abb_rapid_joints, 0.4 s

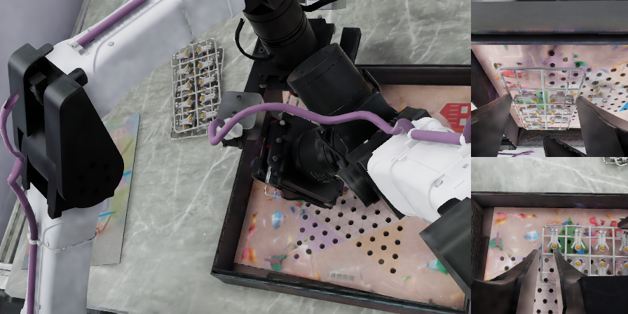R joints 45 106 59 6 -37 -28, 256 73 71, -1 85 -53, 100 0 0, 19. L joints -31 137 122 -76 0 -27, 360 71 51, -2 1 -100, -8 -100 -1, 76. Camera 2 -200 718, 36 44 -82, 21 -90 -39
T_ROB_R: MoveAbsJ [44.7,106.4,59.1,5.7,-37.4,-28.1], vmax, fine, tool0;
T_ROB_R: g_MoveTo 18.9;
T_ROB_L: MoveAbsJ [-31.1,137.5,121.9,-76.1,0.0,-26.6], vmax, fine, tool0;
T_ROB_L: g_MoveTo 76.4;

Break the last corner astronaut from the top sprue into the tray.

T_ROB_R: MoveAbsJ [47.6,111.3,64.3,8.8,-33.4,-24.0], vmax, fine, tool0;
T_ROB_R: g_MoveTo 18.2;
T_ROB_L: g_MoveTo 36.1;
